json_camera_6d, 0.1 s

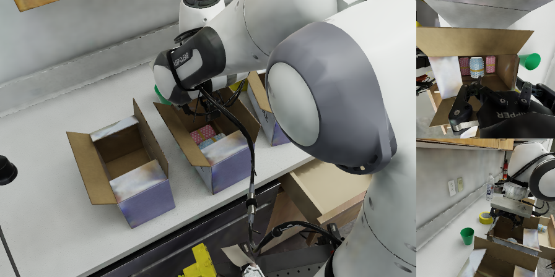R -19 -82 936, -2 49 87, -48 -77 42, 88. Camera 1060, -4 -59 -81
{"arm": {"position": [-0.019, -0.082, 0.936], "rotation": [-0.876, 0.411, -0.253, -0.482, -0.770, 0.417], "gripper": 0.088}}

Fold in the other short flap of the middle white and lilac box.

{"arm": {"position": [0.000, -0.042, 0.928], "rotation": [-0.876, 0.410, -0.255, -0.482, -0.698, 0.530], "gripper": 0.088}}
